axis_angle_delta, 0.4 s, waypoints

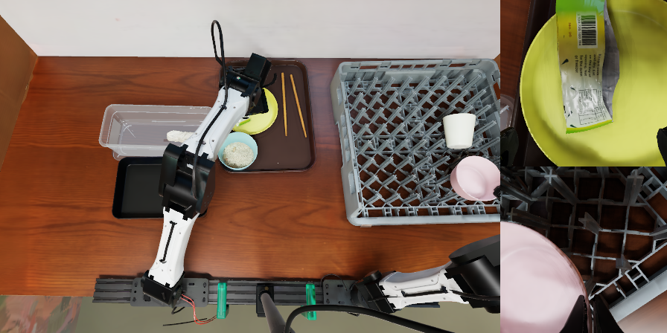R 250 -586 144, 45 -9 -89, -58 -79 -21, 4. L 516 69 89, 39 10 -92, 22 -98 -1, 88. Camera 38 35 903, 34 1 -94, 1 -100 -1

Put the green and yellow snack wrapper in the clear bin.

right rotation: -0.41 -0.66 0.63 0.3; gripper: 0.0
left position: 2.0 0.3 -3.2; rotation: 0.26 0.01 0.96 0.7; gripper: 8.8
